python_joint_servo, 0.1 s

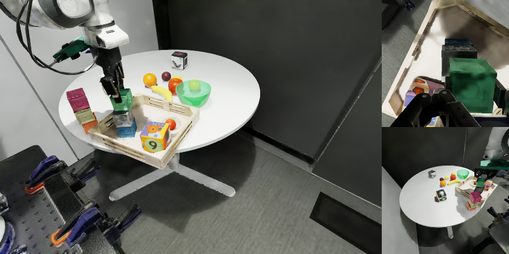R joints 13 5 1 -144 -1 148 61, 455 112 160, 1 -2 -100, 72 70 -1, 48. Camera 207 -418 487, 56 51 -66, 66 -75 -2
arm.servo_j([0.223, 0.086, 0.026, -2.511, -0.015, 2.576, 1.069])
arm.gripper.move(0.048)

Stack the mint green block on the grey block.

arm.servo_j([0.217, 0.052, 0.028, -2.546, 0.024, 2.572, 1.039])
arm.gripper.move(0.008)
